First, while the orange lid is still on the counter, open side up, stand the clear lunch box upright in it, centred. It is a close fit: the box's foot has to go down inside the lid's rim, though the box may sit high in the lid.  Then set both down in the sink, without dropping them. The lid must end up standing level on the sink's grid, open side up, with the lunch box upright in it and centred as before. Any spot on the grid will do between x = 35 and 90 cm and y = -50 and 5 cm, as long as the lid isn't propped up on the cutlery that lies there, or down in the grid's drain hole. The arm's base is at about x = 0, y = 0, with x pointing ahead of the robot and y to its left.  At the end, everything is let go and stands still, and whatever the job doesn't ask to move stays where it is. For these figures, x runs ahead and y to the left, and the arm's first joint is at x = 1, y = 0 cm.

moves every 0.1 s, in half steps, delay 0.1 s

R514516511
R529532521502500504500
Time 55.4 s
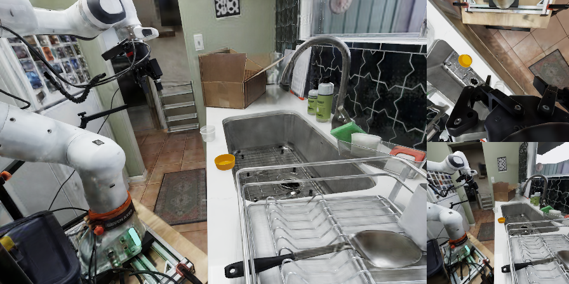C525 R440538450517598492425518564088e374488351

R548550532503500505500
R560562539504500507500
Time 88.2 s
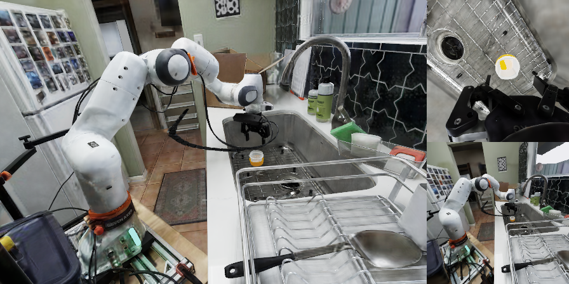C525 R538628501500600500423500564089e456513429

hold
hold
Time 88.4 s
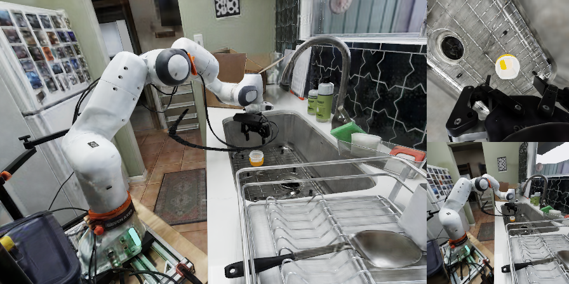C525 R538628501500600500423500564089e456513429

done
